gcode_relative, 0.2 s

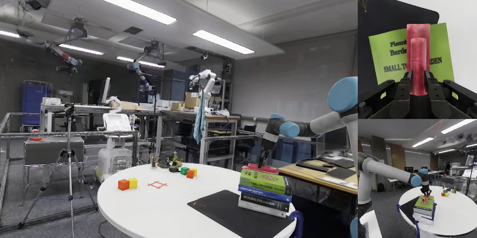R 619 -224 229, 20 8 -98, 28 -96 -2, 18. Camera 74 917 530, 74 -67 -6, -66 -75 7

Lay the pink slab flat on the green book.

G91 G1 X-7.6 Y-0.2 Z-0.5 A0.0 B-0.4 C1.6 S0.0
